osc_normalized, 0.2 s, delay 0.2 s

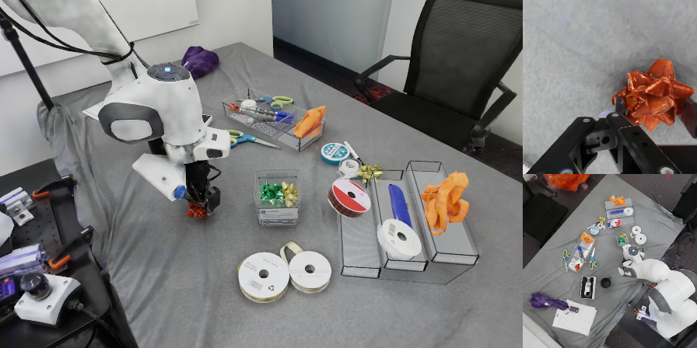R 442 -176 22, 0 1 -100, -17 99 0, 51. Camera 274 -721 606, 39 63 -67, 82 -57 -5

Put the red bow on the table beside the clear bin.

[0.000, 0.000, 0.000, 0.000, 0.000, 0.000, -0.40]
